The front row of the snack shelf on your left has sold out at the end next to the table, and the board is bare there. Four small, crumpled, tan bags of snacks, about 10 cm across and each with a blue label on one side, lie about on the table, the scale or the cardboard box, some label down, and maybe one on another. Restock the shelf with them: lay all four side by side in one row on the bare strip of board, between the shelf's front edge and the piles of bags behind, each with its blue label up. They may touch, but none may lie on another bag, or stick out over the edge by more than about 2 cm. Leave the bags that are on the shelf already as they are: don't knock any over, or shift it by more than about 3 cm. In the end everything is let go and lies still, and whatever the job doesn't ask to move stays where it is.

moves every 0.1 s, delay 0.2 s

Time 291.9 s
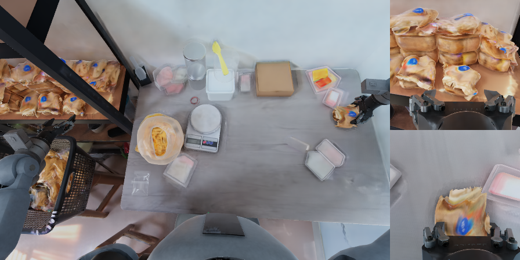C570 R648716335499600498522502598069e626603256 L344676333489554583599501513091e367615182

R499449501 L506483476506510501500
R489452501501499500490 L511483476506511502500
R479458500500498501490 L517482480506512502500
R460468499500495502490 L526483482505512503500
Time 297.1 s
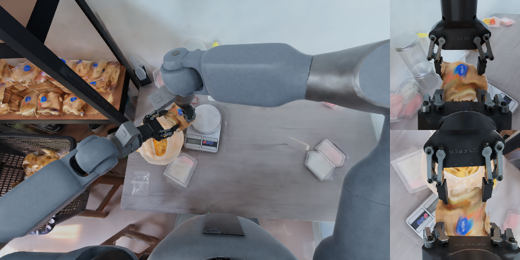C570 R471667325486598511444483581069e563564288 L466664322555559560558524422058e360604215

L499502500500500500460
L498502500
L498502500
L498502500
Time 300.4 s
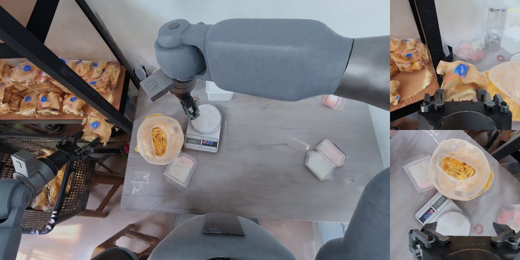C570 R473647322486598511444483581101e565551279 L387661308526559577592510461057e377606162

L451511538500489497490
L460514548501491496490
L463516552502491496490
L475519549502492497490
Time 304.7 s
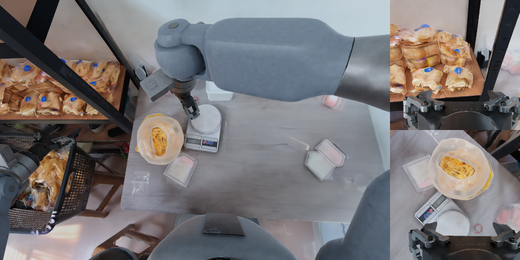C570 R473647323486598511444483581101e564549278 L363662318511555583599501486103e373606168

hold
hold
hold
hold
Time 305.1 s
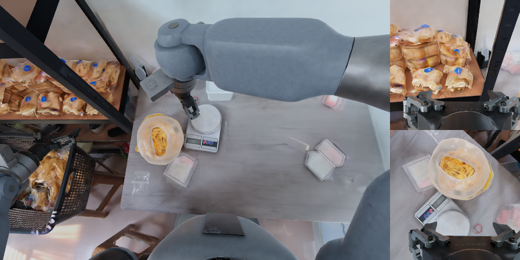C570 R473647323486598511444483581101e564549278 L363662318511555583599501486103e373606168

hold
hold
hold
hold
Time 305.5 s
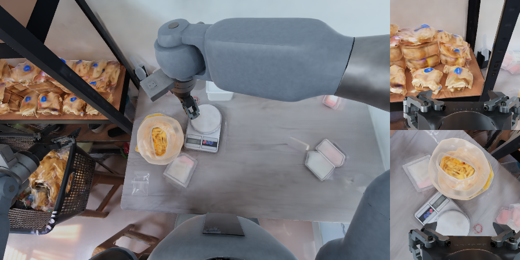C570 R473647323486598511444483581101e564549278 L363662318511555583599501486103e373606168

hold
hold
hold
hold
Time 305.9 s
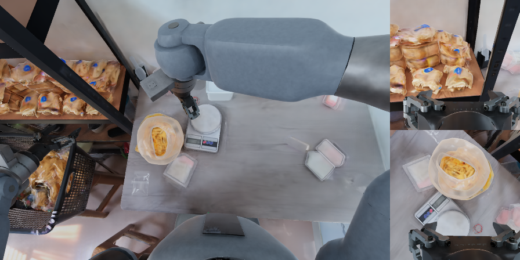C570 R473647323486598511444483581101e564549278 L363662318511555583599501486103e373606168

done
